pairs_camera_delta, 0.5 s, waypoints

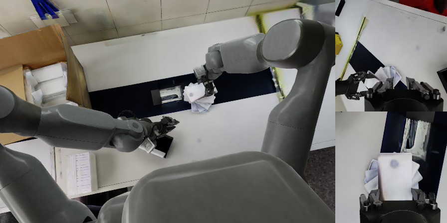R 170 -106 1058, -4 30 95, -39 -88 26, 72. L 34 55 891, 58 -6 81, -55 71 44, 30. Camera 1081, 0 -28 -96

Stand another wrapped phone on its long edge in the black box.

R: position x=-14 y=+71 z=-12 rotation rx=-14.2 ry=+2.0 rz=+21.1 grip=-13 | L: position x=+2 y=+0 z=-1 rotation rx=+0.0 ry=+0.2 rz=+0.0 grip=+1
